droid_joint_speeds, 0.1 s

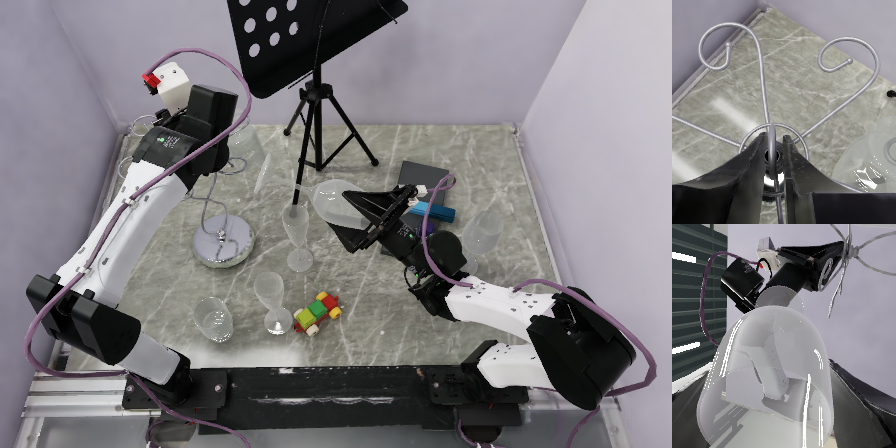R joints 39 73 24 67 -10 106, 242 -26 334, 61 72 34, 7 38 -92, 76. L joints -25 88 96 -53 -52 -38, 379 262 347, 74 54 -41, 60 -80 2, 15. Camera -180 5 966, 52 -3 -85, -2 -100 2

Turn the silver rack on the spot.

[0.00, 0.00, 0.00, 0.00, 0.00, 0.00, 0.38, -0.03, 0.12, 0.17, -0.29, -0.12, -0.28, 1.00]
